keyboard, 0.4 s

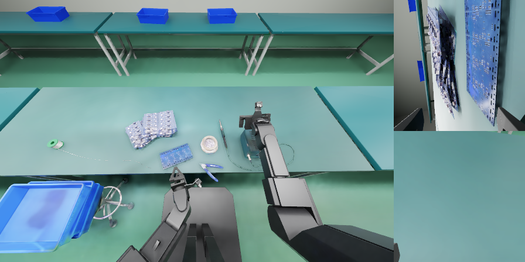R 301 513 389, 10 53 84, 99 -16 -2, 99. L -99 627 116, -28 31 91, 10 95 -30, 57. Base. Camera 702, 1 87 50, 100 -1 0

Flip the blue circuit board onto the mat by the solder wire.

R> x1 L> a1 f7 w8 e1 j1
